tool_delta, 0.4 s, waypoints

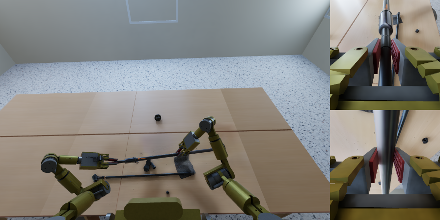R 62 1019 574, -53 84 -13, 20 -2 -98, 22. L -352 955 490, 79 56 23, 19 14 -97, 16. Camera 1213, -2 71 70, 100 3 0

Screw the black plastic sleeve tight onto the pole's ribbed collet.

R528500483500499499478 L502500500500500500538
